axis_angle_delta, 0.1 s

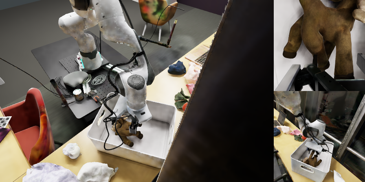R 624 -53 68, 0 0 -100, -60 80 0, 71. Camera 964 -311 827, -53 41 -74, 61 79 0

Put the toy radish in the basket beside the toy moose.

position: -0.1 0.1 6.7; rotation: -0.88 -0.47 0.06 0.4; gripper: 7.0
